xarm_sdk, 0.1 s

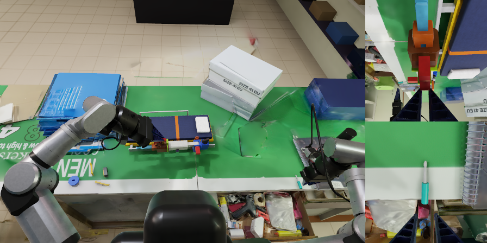R 292 -579 58, 4 0 -100, 1 -100 0, 24. L 441 37 193, 6 -63 -78, 100 6 3, 11. Camera -5 -1 922, 59 -6 -81, -4 -100 4
right.set_servo_cartesian([292.0, -578.7, 57.6, 179.8, -2.4, 0.4])
right.set_gripper_position(196)
left.set_servo_cartesian([441.2, 36.8, 193.4, 177.7, 39.1, 92.0])
left.set_gripper_position(89)

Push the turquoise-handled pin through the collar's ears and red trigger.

right.set_servo_cartesian([293.3, -577.6, 49.2, 179.9, -1.9, -0.2])
right.set_gripper_position(201)
left.set_servo_cartesian([441.3, 36.9, 193.5, 177.6, 39.1, 92.0])
left.set_gripper_position(0)
